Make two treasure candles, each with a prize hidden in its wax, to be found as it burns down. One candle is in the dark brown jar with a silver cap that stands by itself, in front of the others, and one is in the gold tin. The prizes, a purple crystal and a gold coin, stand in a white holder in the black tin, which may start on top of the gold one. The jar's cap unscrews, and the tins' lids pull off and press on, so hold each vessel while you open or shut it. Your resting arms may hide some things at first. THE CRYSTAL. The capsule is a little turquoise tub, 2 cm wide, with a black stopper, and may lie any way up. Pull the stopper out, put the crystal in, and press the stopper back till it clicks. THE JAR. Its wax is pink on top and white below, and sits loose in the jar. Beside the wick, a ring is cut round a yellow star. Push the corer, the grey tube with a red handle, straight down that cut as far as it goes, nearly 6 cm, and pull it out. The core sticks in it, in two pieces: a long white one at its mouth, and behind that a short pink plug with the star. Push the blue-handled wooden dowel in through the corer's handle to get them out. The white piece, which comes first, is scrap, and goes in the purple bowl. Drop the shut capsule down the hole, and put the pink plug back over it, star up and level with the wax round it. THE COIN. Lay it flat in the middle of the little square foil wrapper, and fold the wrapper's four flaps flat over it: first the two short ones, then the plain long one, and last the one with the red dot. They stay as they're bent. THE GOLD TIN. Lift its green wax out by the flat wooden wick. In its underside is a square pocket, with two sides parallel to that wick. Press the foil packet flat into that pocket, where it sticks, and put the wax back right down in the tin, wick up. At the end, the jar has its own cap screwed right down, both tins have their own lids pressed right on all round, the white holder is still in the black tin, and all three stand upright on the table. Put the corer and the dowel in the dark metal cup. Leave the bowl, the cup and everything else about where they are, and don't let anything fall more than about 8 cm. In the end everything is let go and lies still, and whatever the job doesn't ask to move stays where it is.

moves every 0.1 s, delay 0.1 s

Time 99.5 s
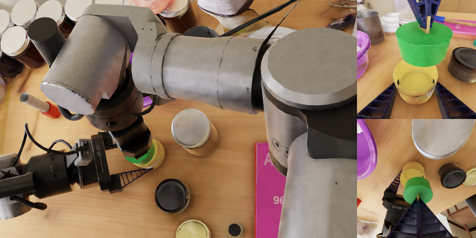C567 R433656287483598487558499419003e508577274 L433678288591534524526500403063e345596244

R498510503
R499507500
R499503500
hold
hold
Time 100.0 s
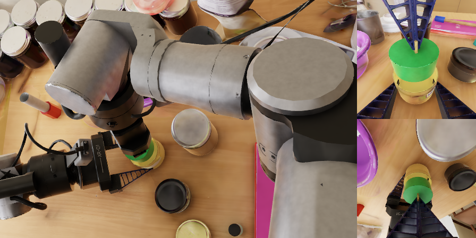C567 R432660288483598488555499416003e506579273 L433678288591534524526500403063e345596244

hold
R499504499
R498507499
R499507499
R500506500
R501506500
R501506499
